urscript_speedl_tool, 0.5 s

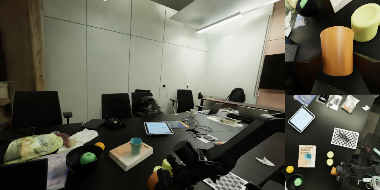R 103 421 407, -64 72 27, 74 49 46, 63. Camera 518, 1 13 99, 100 -6 0

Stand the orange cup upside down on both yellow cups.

speedl(in_tool([0.104, -0.008, -0.060, 0.16, 0.17, 1.98]), a=5)
rq_move(124)
